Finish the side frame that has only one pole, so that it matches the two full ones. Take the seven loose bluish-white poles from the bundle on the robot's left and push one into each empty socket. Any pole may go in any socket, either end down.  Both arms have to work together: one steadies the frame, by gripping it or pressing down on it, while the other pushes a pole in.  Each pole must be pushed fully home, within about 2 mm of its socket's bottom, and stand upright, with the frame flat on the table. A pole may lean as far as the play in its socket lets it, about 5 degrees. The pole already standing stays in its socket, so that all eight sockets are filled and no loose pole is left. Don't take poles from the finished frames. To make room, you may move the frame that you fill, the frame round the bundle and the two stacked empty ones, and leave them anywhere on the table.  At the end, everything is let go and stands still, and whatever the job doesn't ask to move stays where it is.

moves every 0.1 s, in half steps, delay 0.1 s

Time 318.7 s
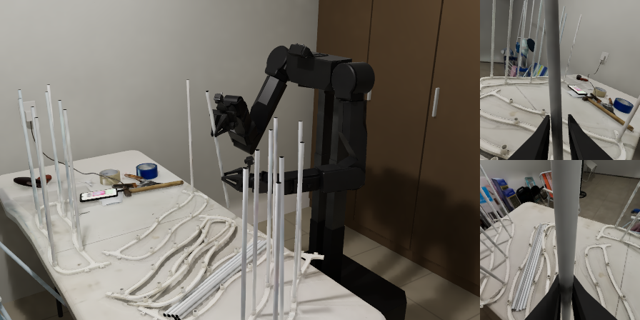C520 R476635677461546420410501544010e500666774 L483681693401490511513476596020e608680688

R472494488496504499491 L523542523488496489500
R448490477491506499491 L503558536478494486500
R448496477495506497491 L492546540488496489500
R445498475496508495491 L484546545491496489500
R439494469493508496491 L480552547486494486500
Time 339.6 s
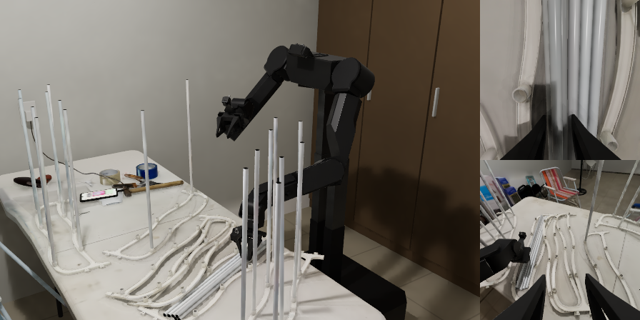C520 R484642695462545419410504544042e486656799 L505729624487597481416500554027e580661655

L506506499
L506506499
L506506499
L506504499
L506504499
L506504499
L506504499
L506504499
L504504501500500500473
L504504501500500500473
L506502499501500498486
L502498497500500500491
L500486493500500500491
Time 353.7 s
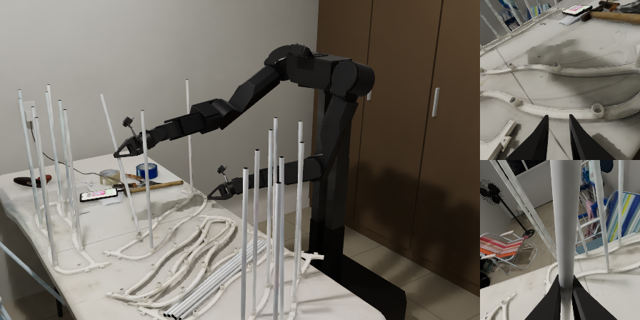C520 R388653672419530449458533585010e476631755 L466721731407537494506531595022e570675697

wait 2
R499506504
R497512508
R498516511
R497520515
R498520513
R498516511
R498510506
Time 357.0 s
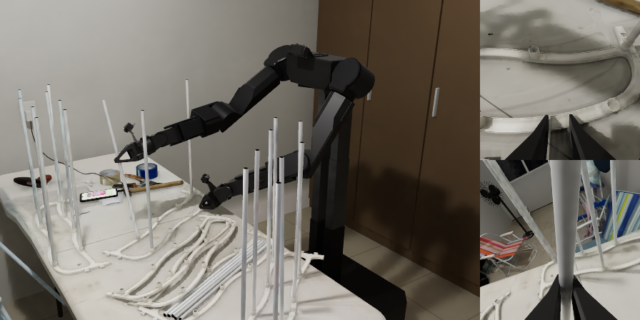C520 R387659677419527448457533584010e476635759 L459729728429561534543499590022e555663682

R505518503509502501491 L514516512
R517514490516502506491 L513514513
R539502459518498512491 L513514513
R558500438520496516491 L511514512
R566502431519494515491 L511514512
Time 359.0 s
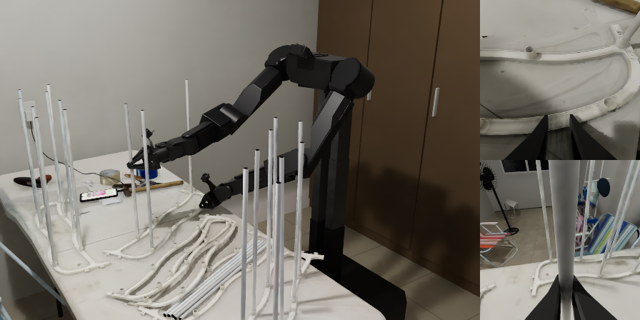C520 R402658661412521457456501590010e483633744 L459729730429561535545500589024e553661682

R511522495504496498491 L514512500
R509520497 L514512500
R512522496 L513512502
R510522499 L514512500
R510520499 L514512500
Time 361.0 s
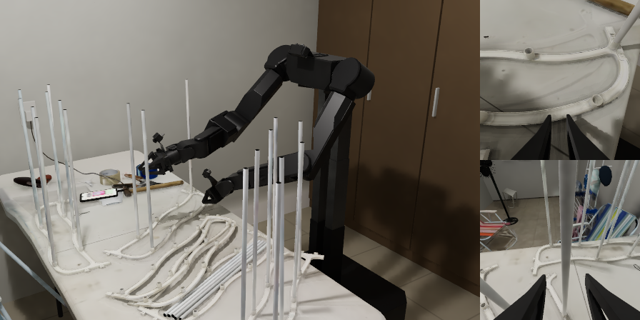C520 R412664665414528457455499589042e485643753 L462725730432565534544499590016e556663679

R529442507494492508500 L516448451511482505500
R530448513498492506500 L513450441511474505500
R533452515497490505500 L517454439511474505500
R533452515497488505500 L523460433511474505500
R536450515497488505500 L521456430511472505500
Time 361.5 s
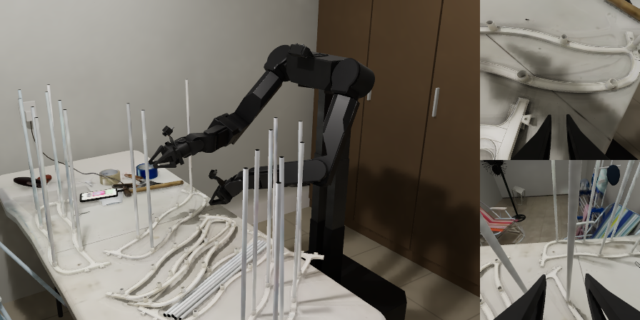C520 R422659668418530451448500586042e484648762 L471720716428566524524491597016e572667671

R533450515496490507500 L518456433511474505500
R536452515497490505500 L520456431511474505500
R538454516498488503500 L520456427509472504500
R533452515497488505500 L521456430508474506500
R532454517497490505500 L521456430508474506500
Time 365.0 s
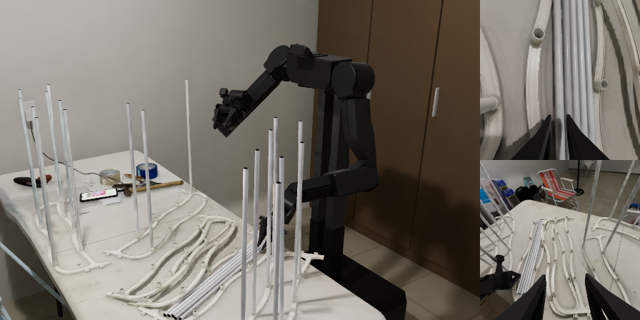C520 R481634693461546420411504546042e479649793 L517726636449581472421467551016e614672667

R509476511496498502500 L489490498500498507500
R511476509 L488488497500498507500
R504478508 L489486495500496507500
R501480506e488486504 L487482494498496506500
R499480504e488486504 L486480496498496506500
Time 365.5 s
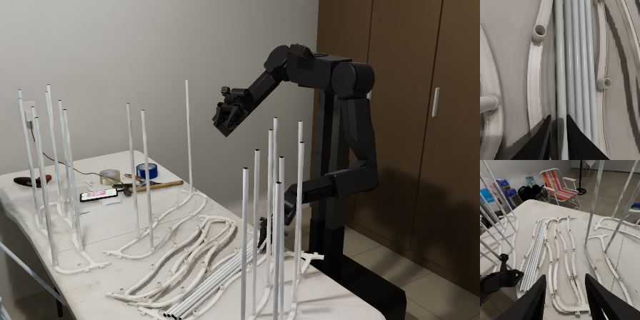C520 R483633695462547420411505545042e479649793 L518727636448581472421467551016e614672667

R499480504 L486480496500496507500
R499476502497498505500 L483480496500498507500
R498476503497498505500 L488484497
R499482502 L491486496
R501492503 L491486496
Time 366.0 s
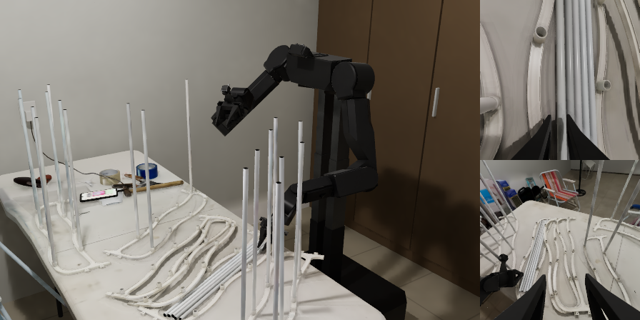C520 R483632695462546420411504545042e478648794 L518727635448581472420466550016e614672668

R500496500 L492490497
L494494498
L497496501
L497496501
hold
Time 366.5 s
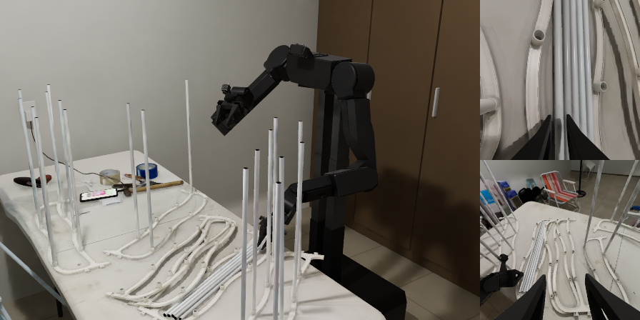C520 R483631695462545419411504545042e478647794 L517726635447580471421466550016e614673668

hold
hold
L499508502
L499516504
L503524507
L507530507
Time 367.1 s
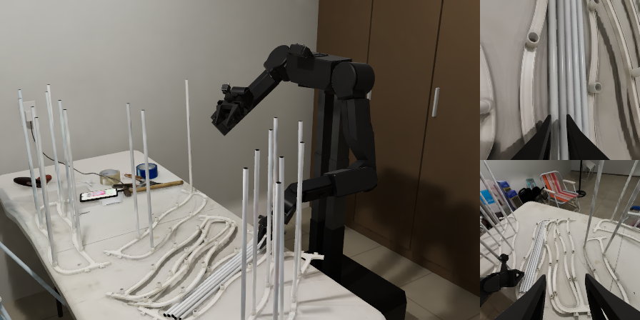C520 R483631695462545419411504545042e477647794 L515725636445579471422464551016e613673669

L511528505
L511526505
L510526507
L510526507
L513526509
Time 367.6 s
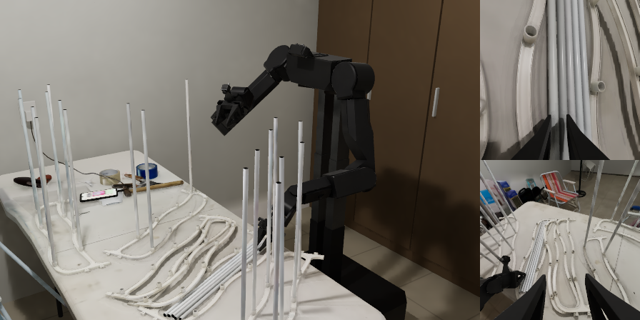C520 R483631695462545419411504545042e477647794 L515728637445578471422464551016e613673670

L514524507
L514524507
L516524508
L516522508
L516524508502498494500
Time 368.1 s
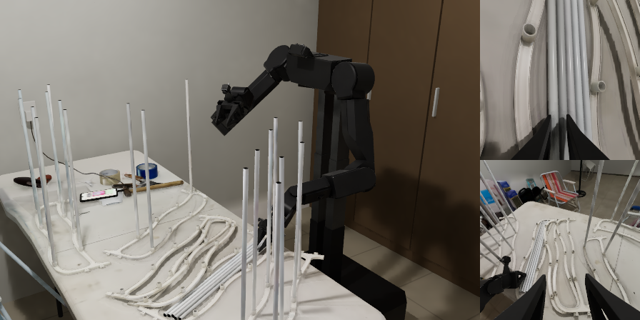C520 R483631695462545419411504545042e477647794 L515728637445578470422464551016e612674670

L516522508
L516522508
L517522507
L516520506
L516520506
L516520506
L516520506
L516520506
L516520506
L516520506
L516520506
L516520506
L516520506
L512512503
L509504501
L506494499501500498500
L492474494
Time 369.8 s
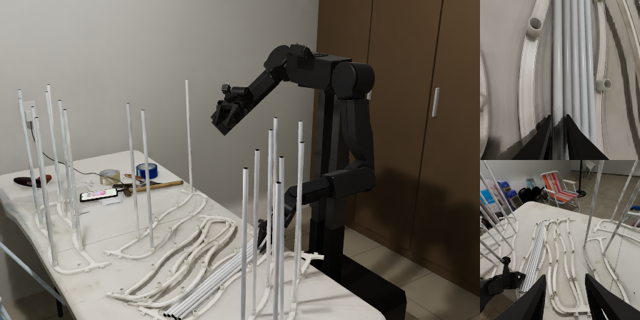C520 R483631695462545419411504545042e477647794 L516730637447579471420465549016e612674670

L486458488
L482448481494502506500
L485440473493504507500
L491440470496504507500
L496456466494502506500
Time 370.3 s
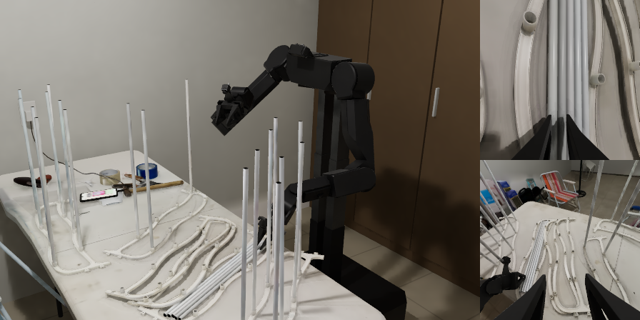C520 R483631695462545419411504545042e477647794 L516728639447581474420464548016e613674670

L497470469491500506500
L493482478492500504500
L493488481495500504500
L494486484
L496488485
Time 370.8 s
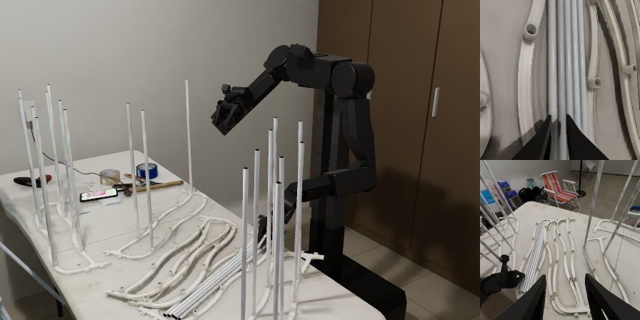C520 R483631695462545419411504545042e477647794 L516726638446580474421464550016e614673669

L494490487
L496488485
L497488486
L496484485
L496484485
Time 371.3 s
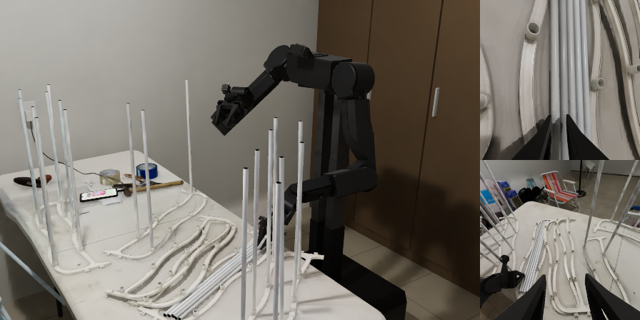C520 R483631695462545419411504545042e477647794 L516727637446580473421464550016e614673669

L496484485
L496484485
L493484488
L495486489
L497490491
L498492492
L498492492
L497492493
L496492495
L497494498
L497496498
hold
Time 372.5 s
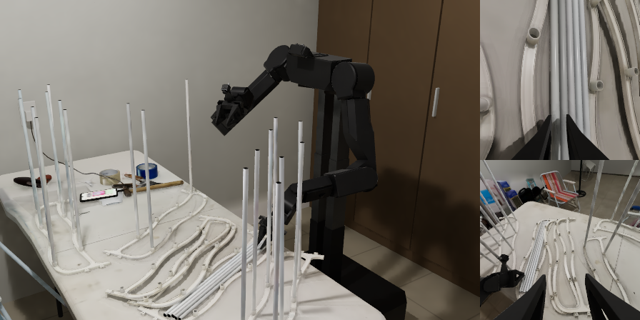C520 R483631695462545419411504545042e477647794 L516726636446579473422464550016e614673669

hold
hold
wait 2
L504508501
L510516499
L515524503
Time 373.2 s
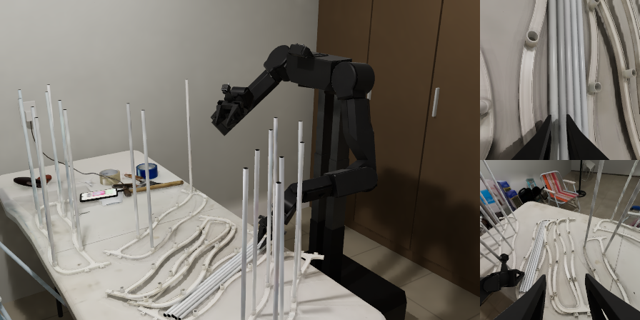C520 R483631695462545419411504545042e477647794 L515725636444578472422463551016e614673668

L519530503
L520534506
L519536511502498494500
L519536515503498495500
L517536518503500495500
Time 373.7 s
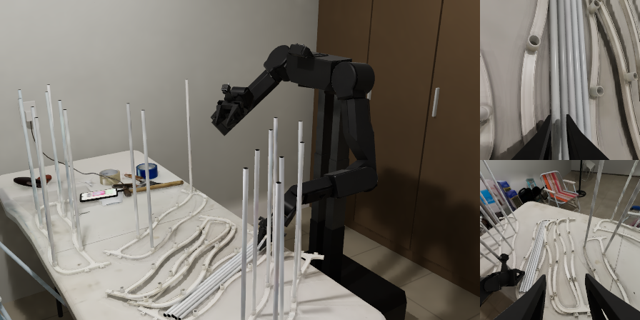C520 R483631695462545419411504545042e477647794 L515726635443577471423463551016e614673669

L516536523505500496500
L518534524505500496500
L516530523505500496500
L515528520503500495500
L512524518505498496500
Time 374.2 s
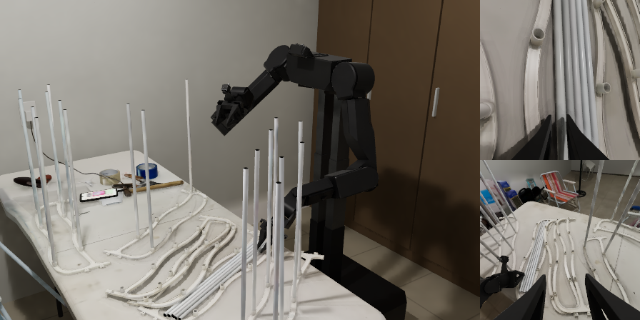C520 R483631695462545419411504545042e477647794 L516728635444577471423463551016e614673669

L512524518505498496500
L512524518505500496500
L512524518505500496500
L510520517
L504514515
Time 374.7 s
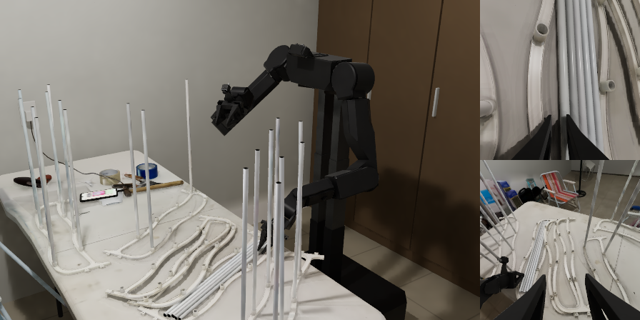C520 R483631695462545419411504545042e477647794 L517729635444578471422463551016e615673669

L503512514
L503512514
L504512512
L505510511
L505510511
L504510508
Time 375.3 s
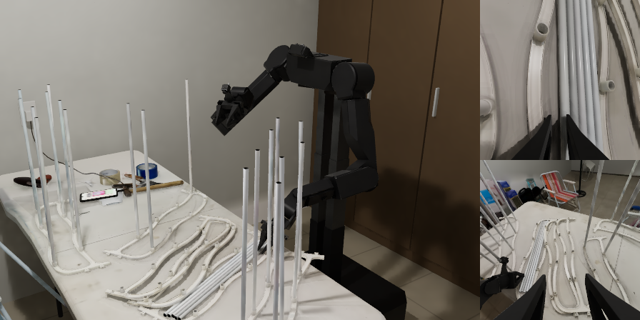C520 R483631695462545419411504545042e477647794 L517730635444577471422463551016e615673670

L503510509
L504510508
L503510509
L503510509
L503510509
L504510508
L503504507
L502496504
L498486499
L494474491497500501500
L490460486
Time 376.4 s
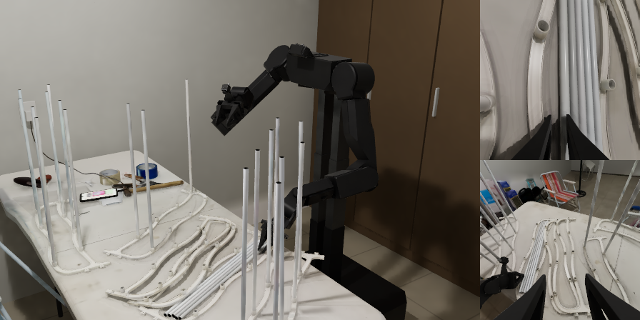C520 R483631695462545419411504545042e477647794 L518730636445579472421463549016e615673670

L485446480494502501500
L481442478493504503500
L473436475489504505500
L477450470488504504500
L477460470487504506500
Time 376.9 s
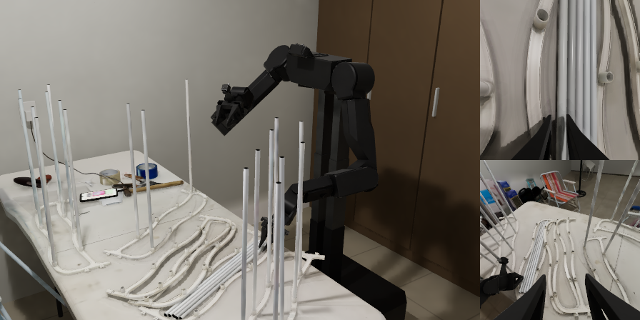C520 R483631695462545419411504545042e477647794 L519728639449583476419464547016e615673670

L481468468488502507500
L483474472488502507500
L486478474489502505500
L490480476492502504500
L490476476492502504500
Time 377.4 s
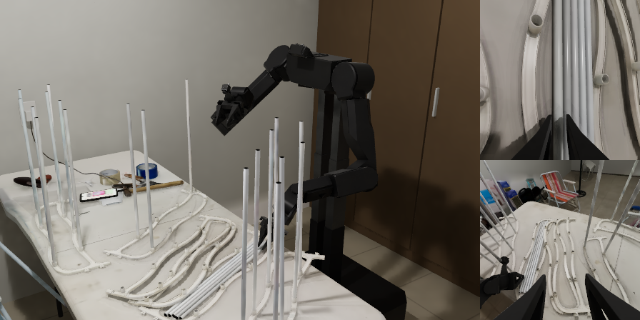C520 R483631695462545419411504545042e477647794 L518728638448581474421464549016e614673670

L488474475492500504500
L487474477492500504500
L488474475492500504500
L489474473492500504500
L489472473492500504500
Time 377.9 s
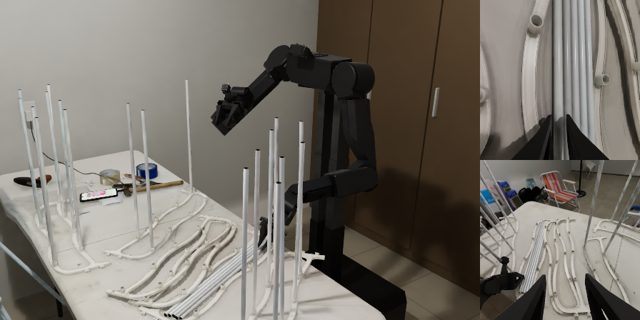C520 R483631695462545419411504545042e477647794 L518728638447581474421464549016e614673669

L488476482493502503500
L490478483493502503500
L492482483
L497490491
L498494496
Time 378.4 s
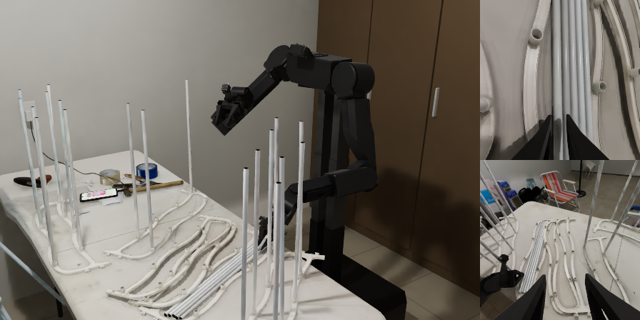C520 R483631695462545419411504545042e477647794 L517726636447580472421465550016e614673668

L498496499
L498496499
hold
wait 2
L502508501
L504516505
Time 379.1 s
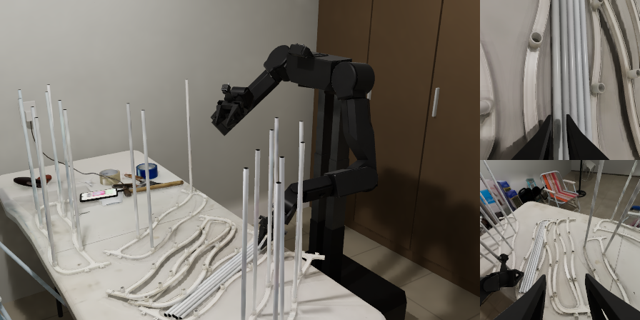C520 R483631695462545419411504545042e477647794 L516725636447580472421465551016e614673668

L507526507
L509532511
L512534515505498496500
L509532518505498496500
L507532519507498497500
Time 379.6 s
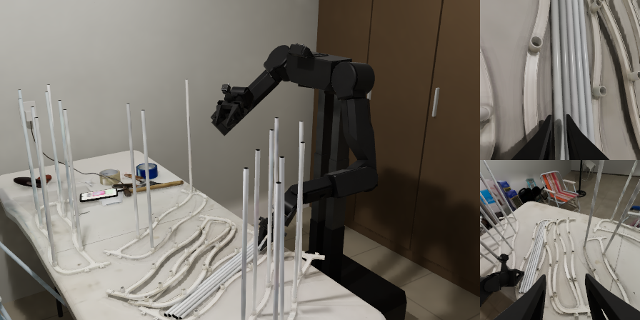C520 R483631695462545419411504545042e477647794 L516726634445578470422465552016e614673668

L507532522507498497500
L508530524507498497500
L505530528507500497500
L505530528507500497500
L507528529507498497500
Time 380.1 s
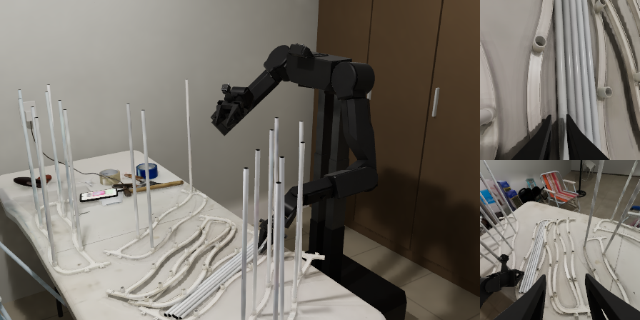C520 R483631695462545419411504545042e477647794 L517728634445578469422466552016e614673668

L505524528508498498500
L504524529508500498500
L505524528508500498500
L507524526508498498500
L507520522507498497500
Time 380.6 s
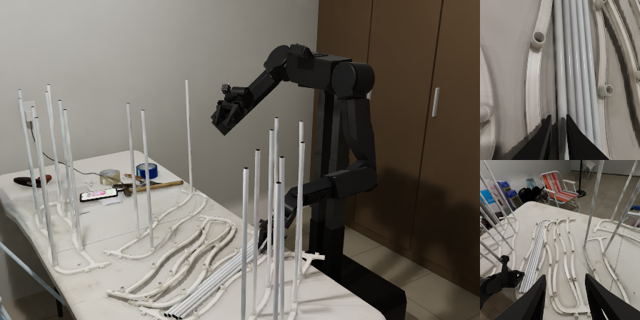C520 R483631695462545419411504545042e477647794 L517729635445578470422466552016e614673669

L504512512
L504508505
L503506502
L503506502
L503506502
L503506502
L503506502
L503506502
L503504502
L503504502
L503504502
L503504502
L503504502500500500484
L503504502500500500484
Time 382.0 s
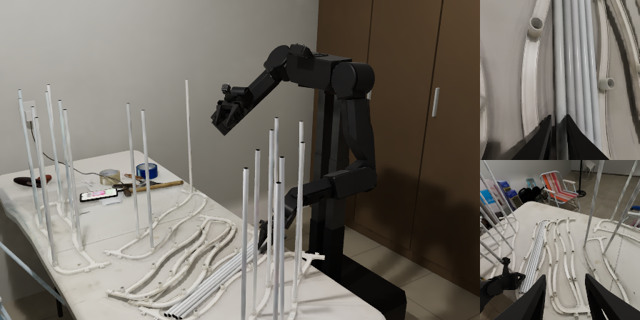C520 R483631695462545419411504545042e477647794 L516730637445579471422465551013e613673670

L508506498499500497491
L508506498499500497491
L507506497499500497491
L506504499
L507502497
L503494495
L501486491
L496470488
L492454483
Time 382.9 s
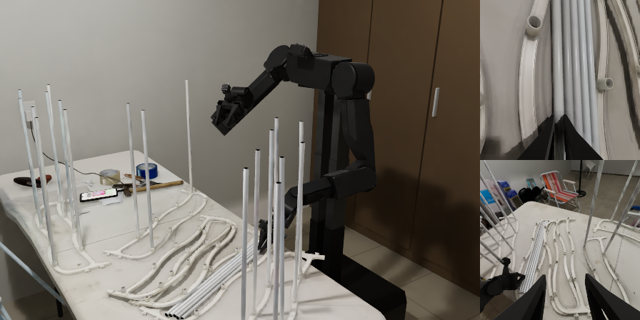C520 R483631695462545419411504545042e477647794 L517730638447580472421465550010e613673670

L487430484494502506491
L482410483490504508491
Re492490502 L473390489484508516491
Re492490502 L467384499480510523491
L471400504483510522491
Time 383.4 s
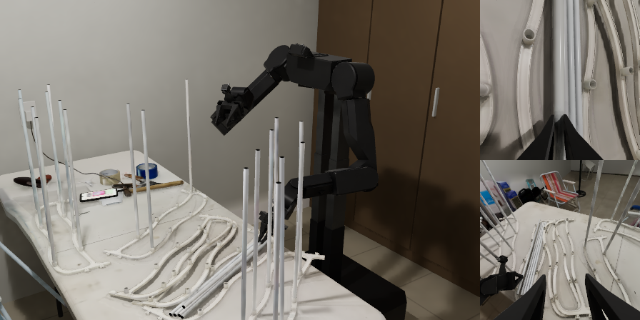C520 R483631695462545419411504545042e477647794 L517721640447581474421464549010e615673669

L468406515482512524491
L464404517478512529491
L466412518481512525491
L462422528480512530491
L451422537476514537491e507510526
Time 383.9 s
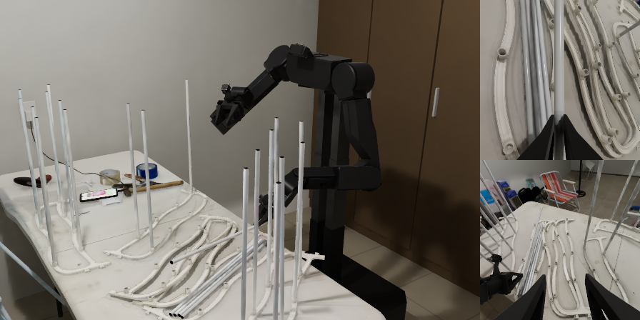C520 R483631695462545420411504545042e477646794 L512708646434569470430458558010e618674672

L454428551477516538491
L448432559480516540491
L453434553479516539491
L455440552479516539491
L459450554478516536491
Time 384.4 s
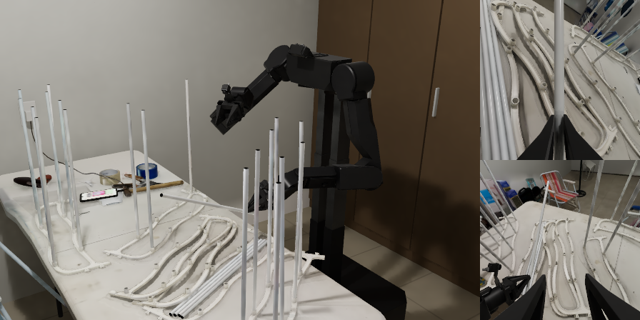C520 R483631695462545420411504545042e476646794 L504698657414541469451452573010e621676678

Re492490502 L462460556481516533491
Re492490502 L462462556481516533491
L463460555479516534491
L465464556479516534491
L465464556479516534491
